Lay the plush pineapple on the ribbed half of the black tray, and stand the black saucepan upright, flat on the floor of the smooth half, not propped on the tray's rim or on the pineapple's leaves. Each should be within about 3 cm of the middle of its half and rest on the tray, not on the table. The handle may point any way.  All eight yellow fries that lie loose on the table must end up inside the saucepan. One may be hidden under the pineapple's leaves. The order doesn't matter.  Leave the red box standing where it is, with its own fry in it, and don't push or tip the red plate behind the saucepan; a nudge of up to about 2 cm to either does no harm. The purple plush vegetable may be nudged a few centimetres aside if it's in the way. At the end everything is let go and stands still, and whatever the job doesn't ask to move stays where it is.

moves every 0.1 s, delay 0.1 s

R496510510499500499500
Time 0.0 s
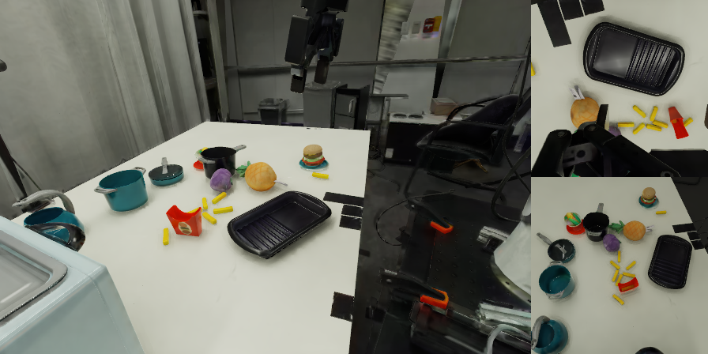C528 R517523365487599510445501417088e628428304

R491520521499501499500
R487528531499501498500
R484534538498502497500
R483535542498501497500
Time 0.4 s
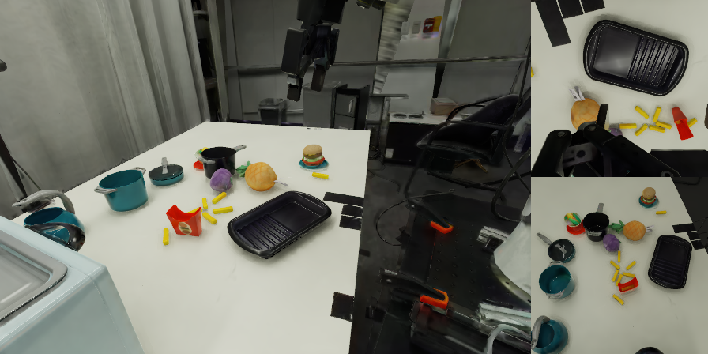C528 R516528368487599509444500417088e624427307

R480533544498501497500
R479532545499501496500
R478531545499501496500
R478532544499500496500
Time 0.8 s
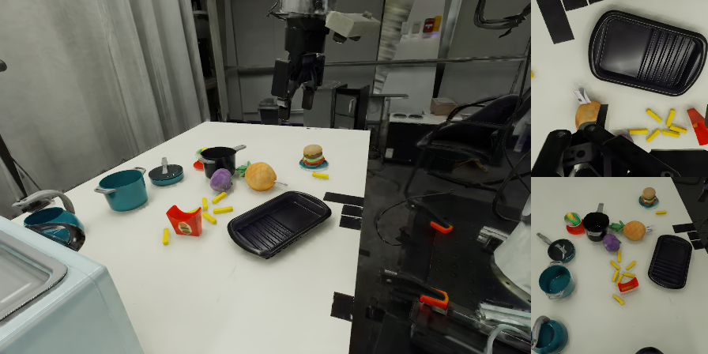C528 R512539378490599507442500419088e611424316

R478532545499500497500
R479532545499500497500
R479533546499500497500
R479533546499500497500
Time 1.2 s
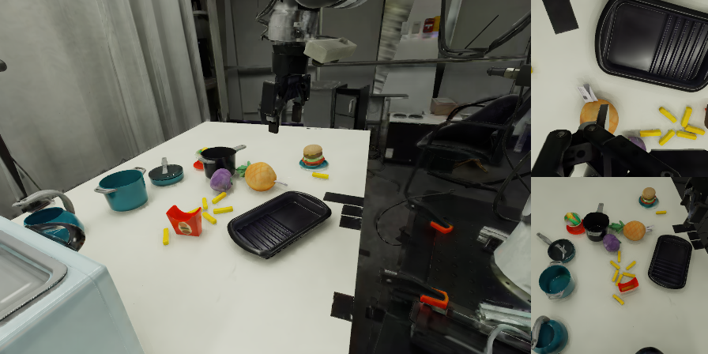C528 R508548388492600505441499420088e597424326

R478533546499500497500
R478533546499501497500
R478533545499501497500
R478534545499501497500
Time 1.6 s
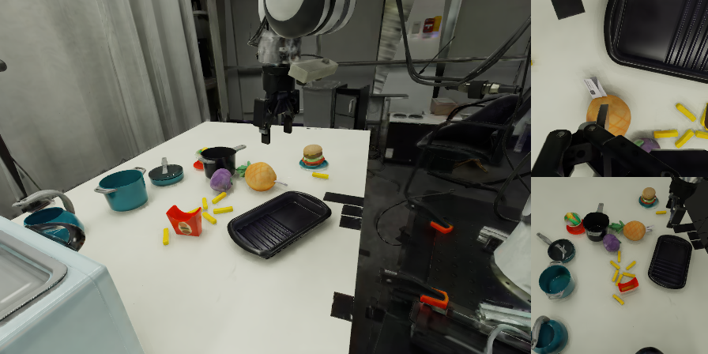C528 R503558398495600503439499421088e586428336

R478534545
R478533545499500498500
R480530542499500498500
R482524536
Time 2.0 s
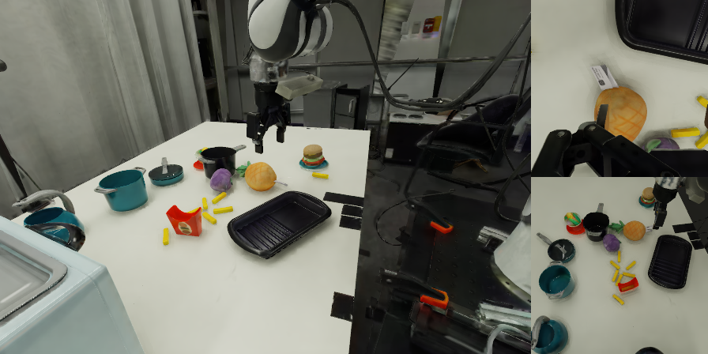C528 R499568408497600502438500422088e576434345

R484520531499500498500
R486515526
R489512522
R491509519
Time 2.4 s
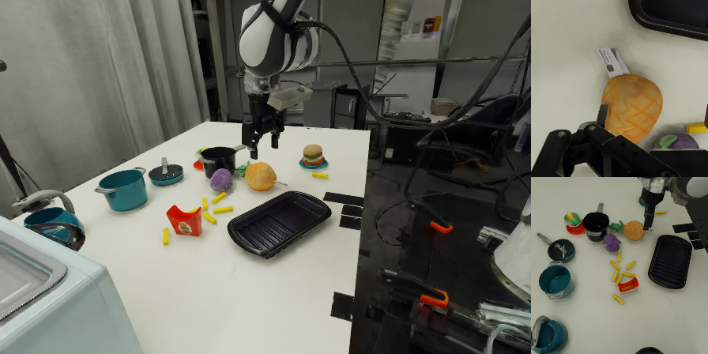C528 R495574415498600501437500422088e569440352

R493507516499500499500
R494505515
R495504513
R496504513498500498500
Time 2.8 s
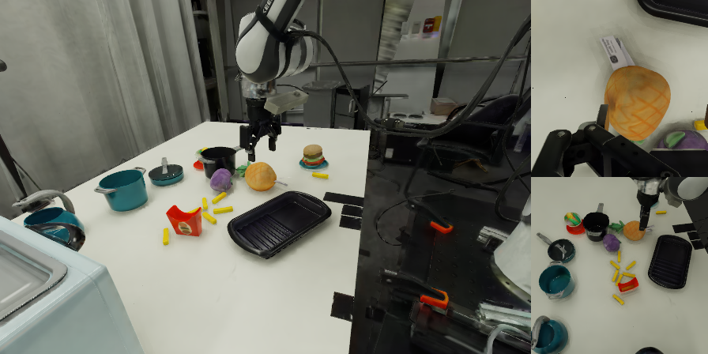C528 R494577418499600501437500422088e567443354

R496504512
R497503511
R497502509
R498500507
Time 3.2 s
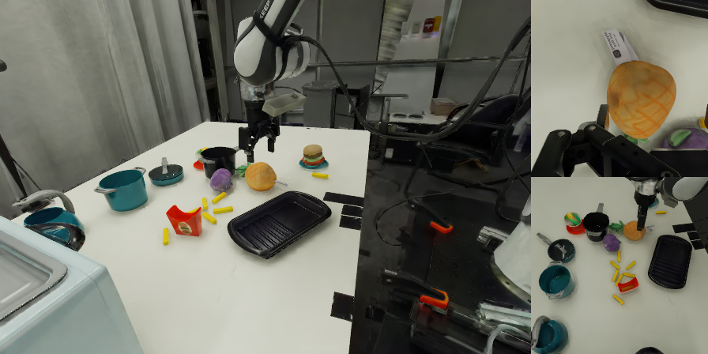C528 R493579420499600501437500422088e565445356

R499498506
R500497505
R500497505
R500498504
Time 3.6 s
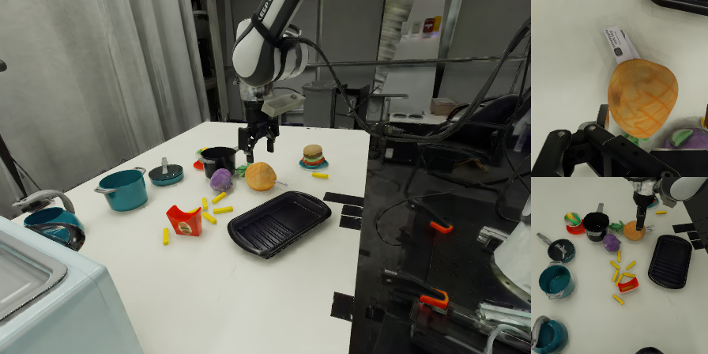C528 R492579421500600501437500422088e565445356

R499499503
hold
hold
hold
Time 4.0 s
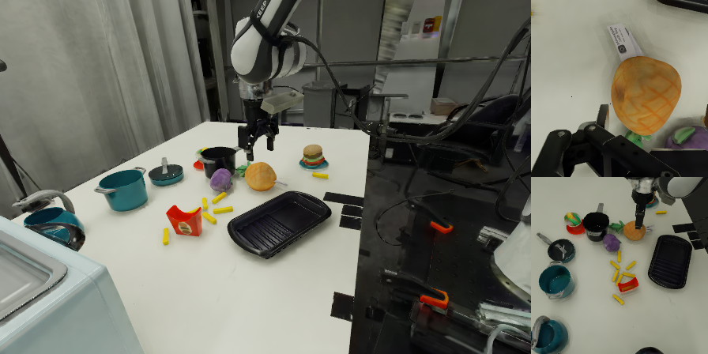C528 R492579422501600500437500422088e565446357

hold
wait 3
R499514501
R498527503
R498528503
